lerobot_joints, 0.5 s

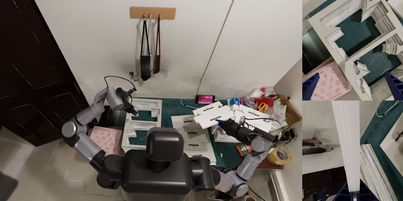R joints -3 -47 -59 -109 -104 95 -42, 341 -389 353, 74 52 -42, -29 -32 -90, 6. L joints -77 74 -34 -111 93 92 66, 412 173 343, 35 -24 -91, -57 -82 0, 103. Camera -186 34 1368, 55 0 -84, 3 -100 2
{"right_j1.pos": -2.5, "right_j2.pos": -47.3, "right_j3.pos": -59.2, "right_j4.pos": -108.6, "right_j5.pos": -104.1, "right_j6.pos": 94.6, "right_j7.pos": -42.1, "right_grip.pos": 6, "left_j1.pos": -77.3, "left_j2.pos": 74.4, "left_j3.pos": -34.1, "left_j4.pos": -111.5, "left_j5.pos": 92.8, "left_j6.pos": 92.1, "left_j7.pos": 65.6, "left_grip.pos": 100}

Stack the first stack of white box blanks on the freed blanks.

{"right_j1.pos": -0.8, "right_j2.pos": -61.4, "right_j3.pos": -43.4, "right_j4.pos": -108.6, "right_j5.pos": -113.7, "right_j6.pos": 97.1, "right_j7.pos": -50.8, "right_grip.pos": 0, "left_j1.pos": -77.3, "left_j2.pos": 74.4, "left_j3.pos": -34.1, "left_j4.pos": -111.5, "left_j5.pos": 92.8, "left_j6.pos": 92.1, "left_j7.pos": 65.6, "left_grip.pos": 100}
